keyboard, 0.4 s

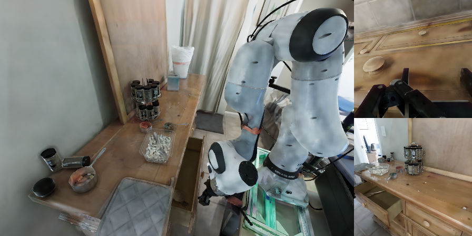R 167 669 385, -20 92 34, -48 21 -85, 72. Camera 817, 3 55 84, 100 -6 0

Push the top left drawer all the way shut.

> a54 f10 w14 i2 q1 j8 x1
